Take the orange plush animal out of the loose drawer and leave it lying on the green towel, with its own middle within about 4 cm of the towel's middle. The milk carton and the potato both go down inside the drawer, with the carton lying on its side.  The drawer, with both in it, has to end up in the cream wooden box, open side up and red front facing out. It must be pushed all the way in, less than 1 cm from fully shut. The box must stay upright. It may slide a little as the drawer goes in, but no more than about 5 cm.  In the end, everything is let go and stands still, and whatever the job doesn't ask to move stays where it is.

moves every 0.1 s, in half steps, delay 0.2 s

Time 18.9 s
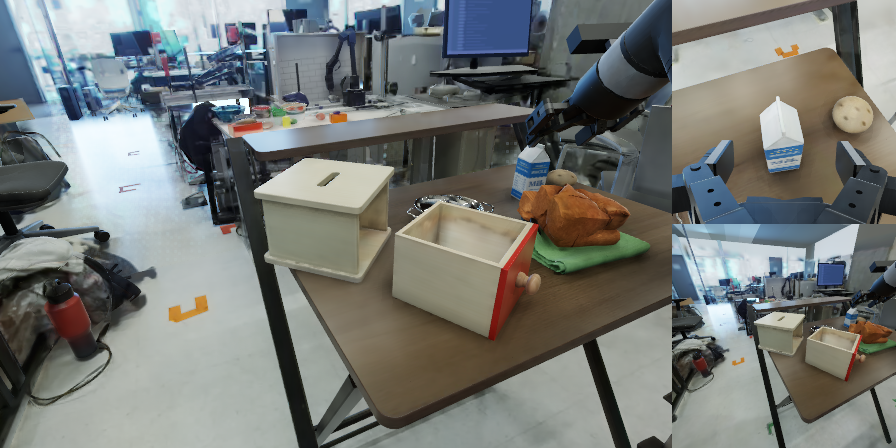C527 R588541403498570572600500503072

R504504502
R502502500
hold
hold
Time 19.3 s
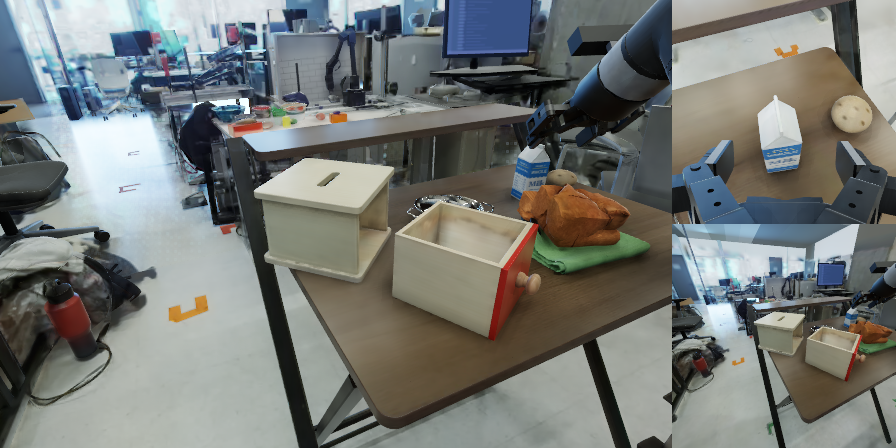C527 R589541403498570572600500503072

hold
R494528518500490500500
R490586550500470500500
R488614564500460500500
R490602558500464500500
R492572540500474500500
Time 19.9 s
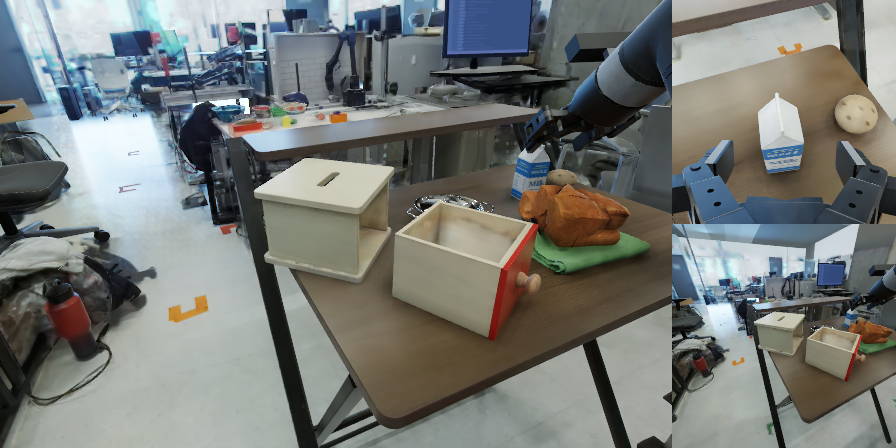C527 R588545405495570571600500507072

R496542524502484500500
R498520512502492500500
R500508506
R500502504
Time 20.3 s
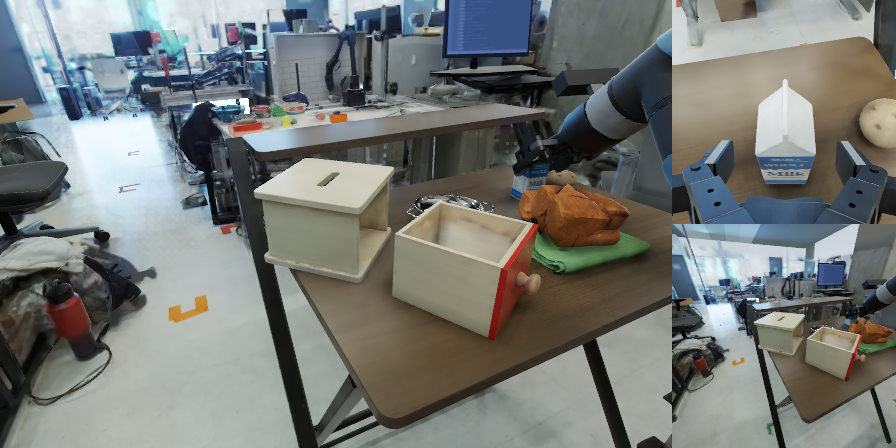C527 R587555411486570570598500519072

hold
hold
hold
hold
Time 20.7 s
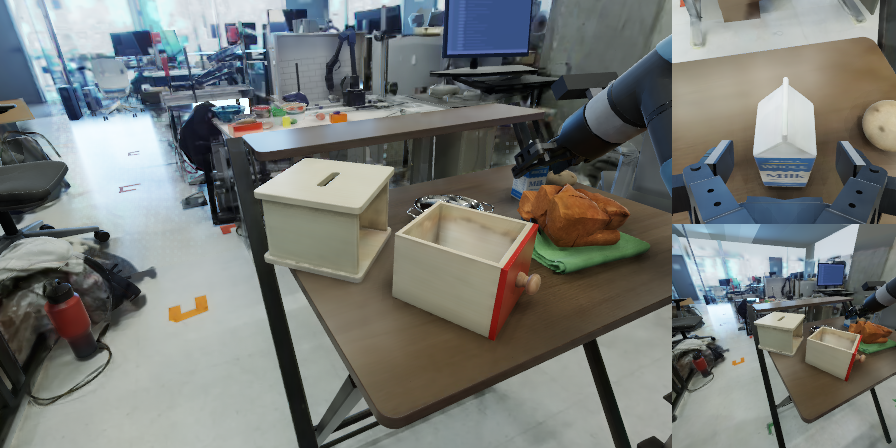C527 R587556412485569571598500521072

hold
R500498500500500500460
R500498500500500500460
R500498500500500500460
hold
R500498500500500500460
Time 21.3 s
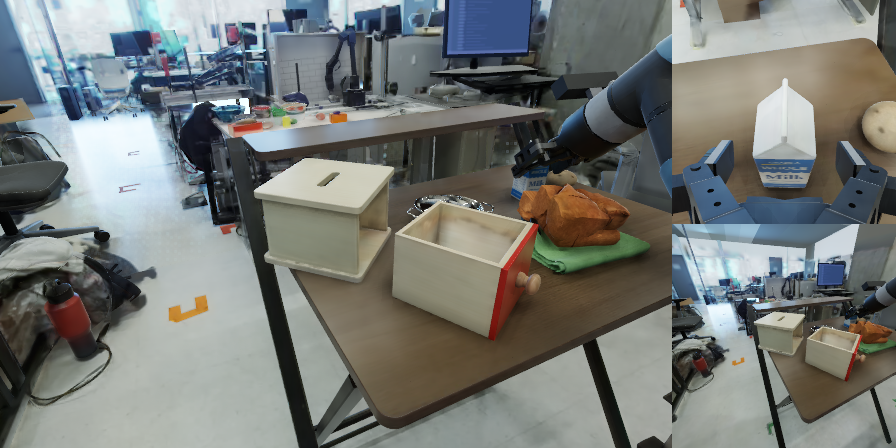C527 R587556412485569571598500521068

R500498500500500500460
R500498500500500500464
R500498500500500500465
R500498500500500500465
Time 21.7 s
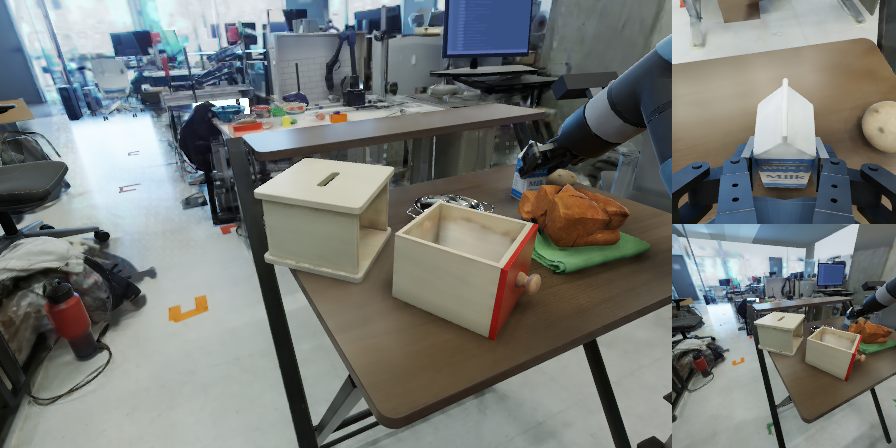C527 R587556412485569571598500521035

R498498500498500500490
R494494502496500500490
R490488502490502500490
R482480504484502500490
R474470502478502500490
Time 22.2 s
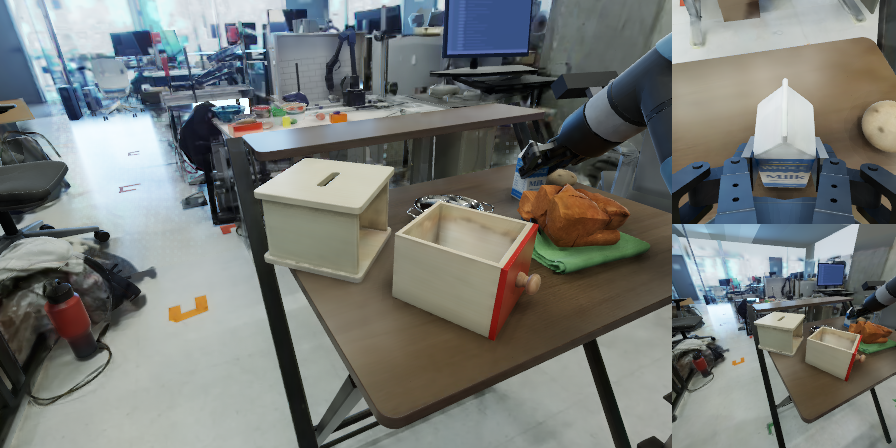C527 R587556412485570570598500521035

R468460500474502498490
R462450494470502498490
R458440486466502496490
R454430476462502496490
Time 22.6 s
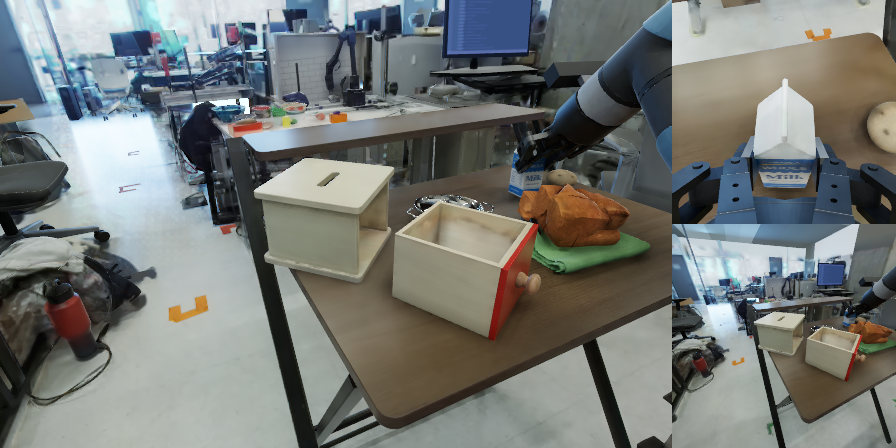C527 R585553412486576564598502519035

R454420466460502494490
R454410454458502494490
R456404444458502492490
R458400434460502492490
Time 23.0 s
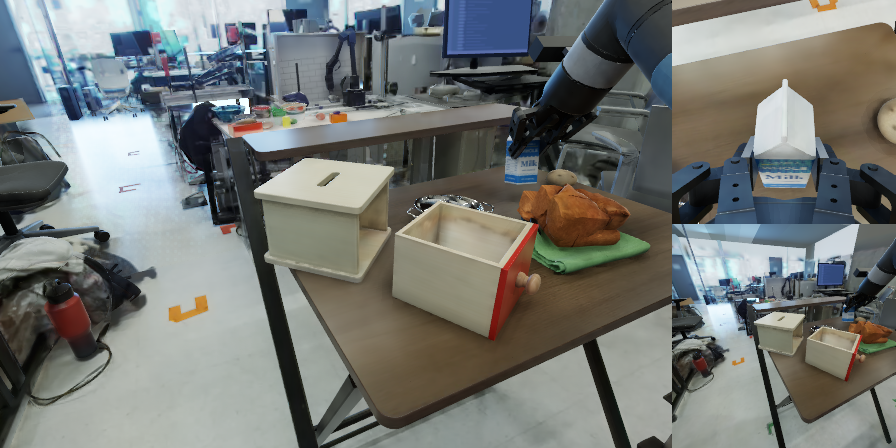C527 R580545410488585552598503518035

R462398428462502492490
R466400424464500490490
R472406424468500492490
R476416428472500492490
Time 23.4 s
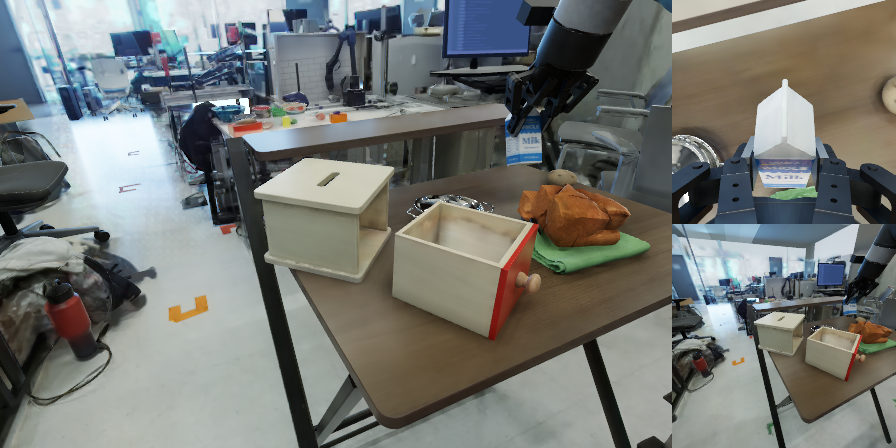C527 R575534402491593536599503516035

R482430438478500494490
R486448454484500494490
R490466470490500496490
R492480484494500498490
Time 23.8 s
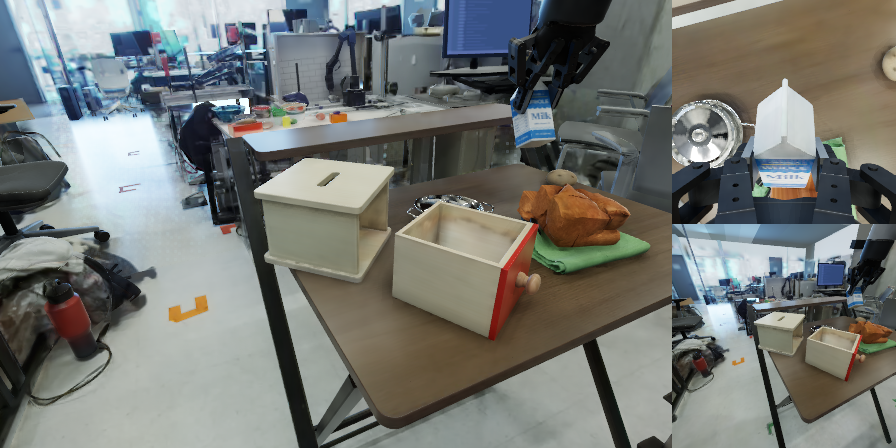C527 R573524394494597524599502516035

R494488492
R496494498
R496496500
R496498500
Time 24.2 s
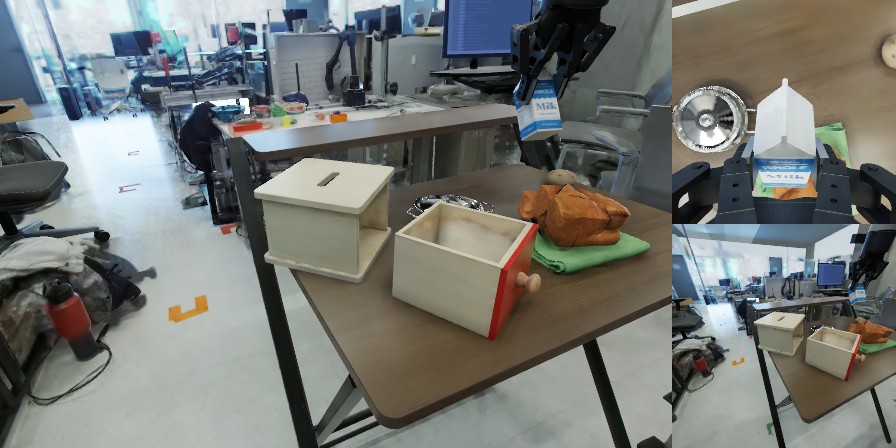C527 R572521391496598521599501516035

hold
hold
hold
hold
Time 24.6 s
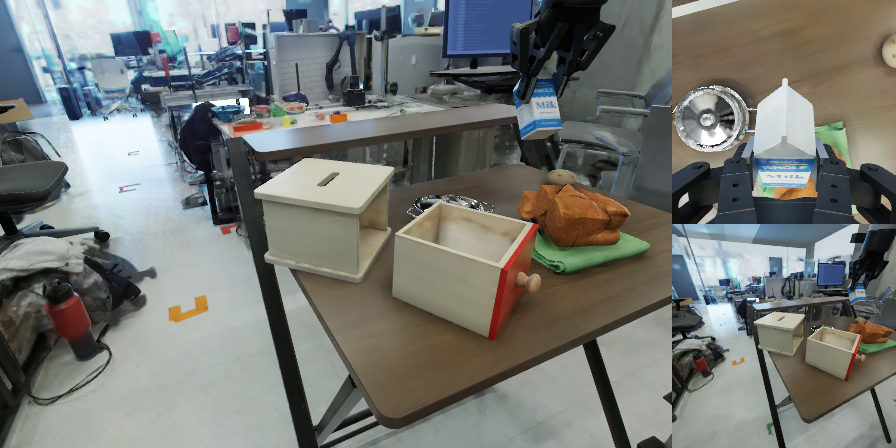C527 R572521391496598521599501516035

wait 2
R474508480494500500490
R412530422476500500490
R337556341456502498490
R349554351458502498490
R317566291446504492490
R365550337458502492490
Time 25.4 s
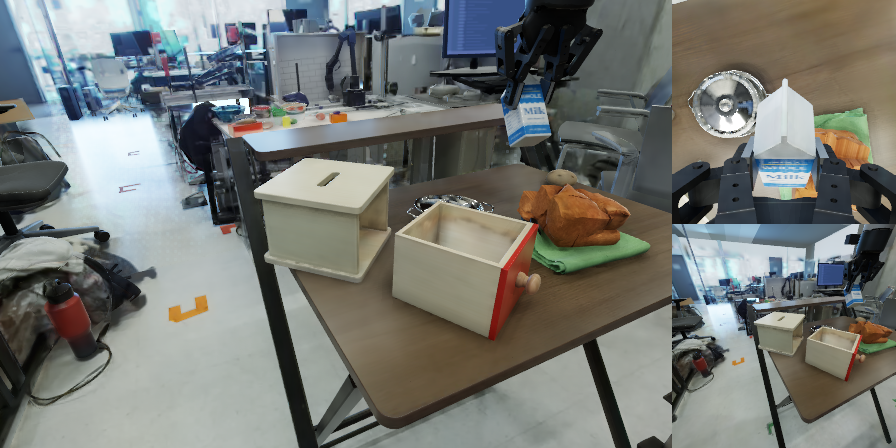C527 R562523383495599514599503516035

R361550307452504488490
R385542325458502486490
R417532366468502488490
R448524408478502492490
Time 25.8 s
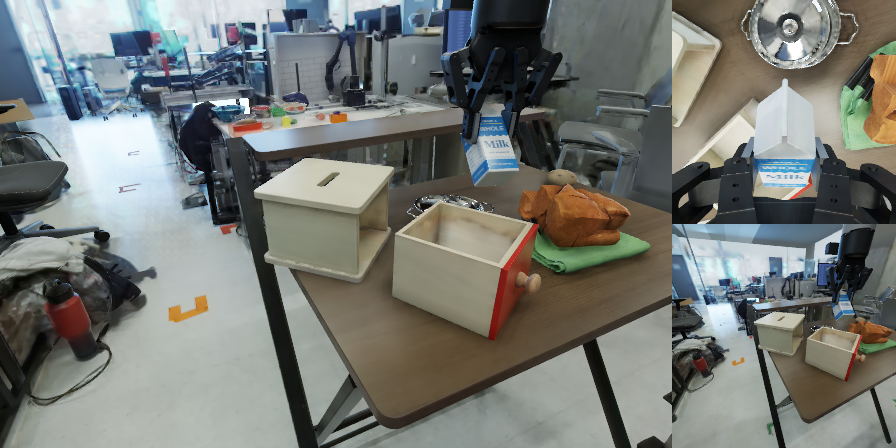C527 R543528362498600495599503514035

R474516448488500494490
R488512474492500496490
R496510488
R498510494
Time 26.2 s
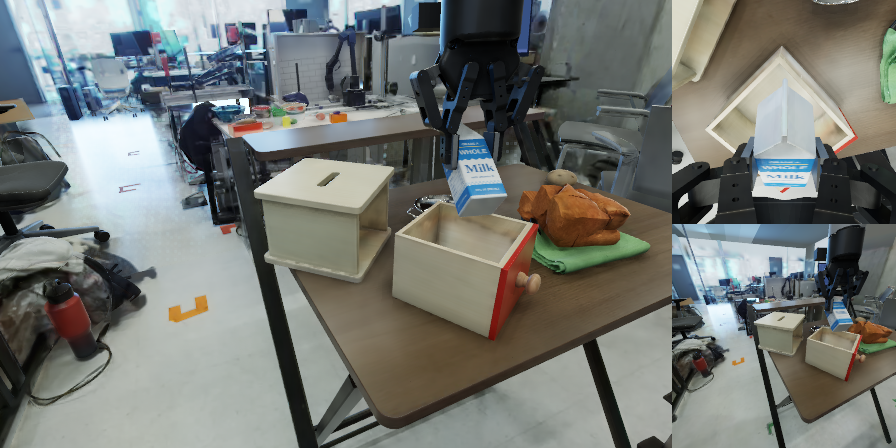C527 R535531348501599484599501513035

R500508496
R502506498
R502504500
hold
